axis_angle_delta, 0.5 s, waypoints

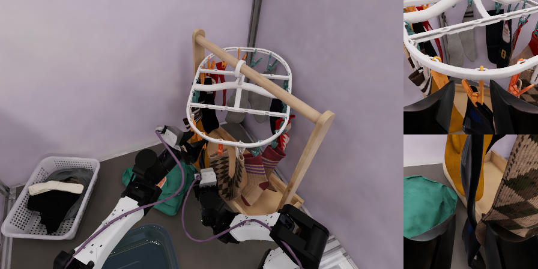R 366 -215 177, 96 -26 -6, -25 -96 7, 32. L 391 -200 394, 42 -88 22, -90 -43 -1, 45. Camera -121 -16 1013, 62 -24 -74, -38 -93 -1

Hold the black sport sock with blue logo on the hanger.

right position: 0.9 0.6 2.2; rotation: 0.57 -0.81 0.15 4.6; gripper: 0.0
left position: 1.1 -1.5 -1.5; rotation: 0.70 0.66 0.28 2.2; gripper: 4.4
